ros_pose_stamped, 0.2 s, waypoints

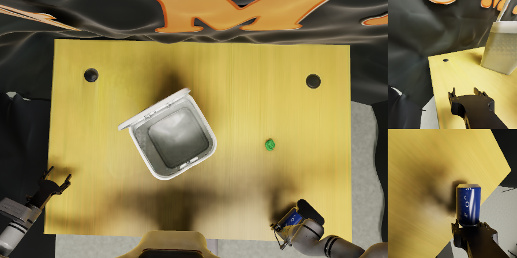R 19 -387 47, -30 -4 -95, -67 -70 24, 58. L 232 424 112, 75 -31 -59, -39 -92 -1, 64. Camera 351 -59 1134, 5 0 -100, 2 -100 0
right_pose: {position: {x: 0.0192, y: -0.3874, z: 0.0475}, orientation: {x: 0.913, y: -0.380, z: -0.130, w: 0.078}}
right_gripper: {position: 0.0581}
left_pose: {position: {x: 0.2319, y: 0.4243, z: 0.1117}, orientation: {x: 0.873, y: -0.179, z: 0.444, w: 0.086}}
left_gripper: {position: 0.0642}

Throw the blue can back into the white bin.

right_pose: {position: {x: 0.0228, y: -0.3882, z: 0.0601}, orientation: {x: 0.913, y: -0.379, z: -0.131, w: 0.079}}
right_gripper: {position: 0.0514}
